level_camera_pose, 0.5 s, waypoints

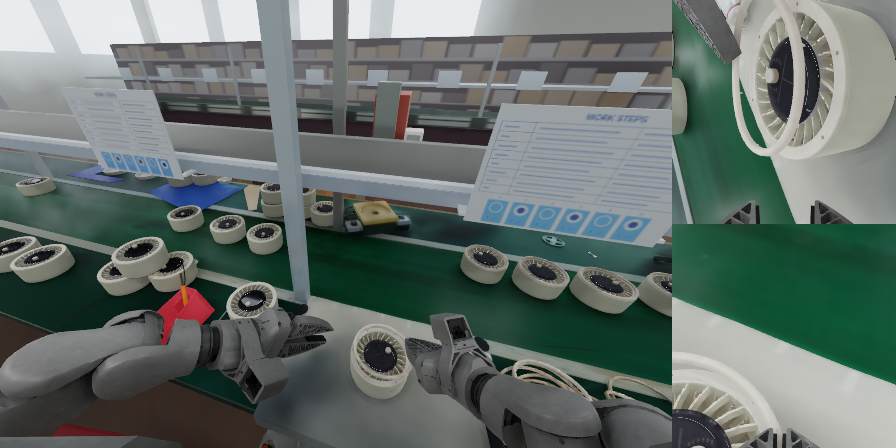R 177 544 331, -15 68 71, 98 1 19, 3. L -26 496 326, 68 57 46, -47 82 -32, 25. Base. Camera 643, 0 54 84, 100 0 0
R544636333485568571598501519003 L494624331568557546453582468025 B500500500

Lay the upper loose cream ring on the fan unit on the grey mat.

R544636334487566574598496520000 L494624331568557546453582468026
